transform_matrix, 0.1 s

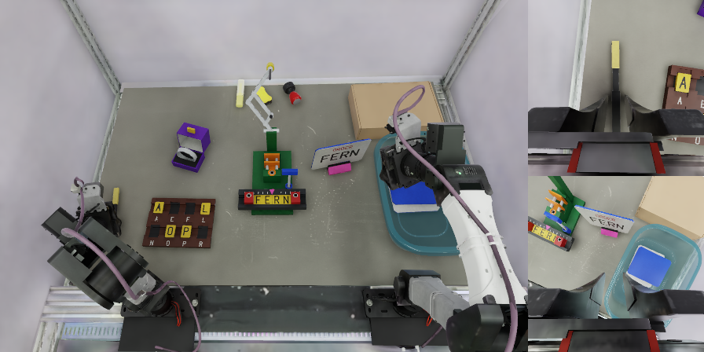R 272 -265 200, 64 31 -71, 44 -90 0, 39. L 220 481 20, 76 9 -64, 13 -99 1, 35. Camera -167 8 959, 49 4 -87, 1 -100 -4
right matrix: 0.634 0.436 0.638 0.272 0.308 -0.900 0.309 -0.265 0.709 0.000 -0.705 0.200; gripper: 0.039
left matrix: 0.638 0.132 0.758 0.220 0.093 -0.991 0.094 0.481 0.764 0.011 -0.645 0.020; gripper: 0.035

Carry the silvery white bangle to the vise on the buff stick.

right matrix: 0.634 0.437 0.638 0.272 0.308 -0.899 0.311 -0.265 0.710 0.000 -0.704 0.200; gripper: 0.040
left matrix: 0.634 0.132 0.762 0.221 0.086 -0.991 0.100 0.482 0.769 0.002 -0.640 0.020; gripper: 0.036
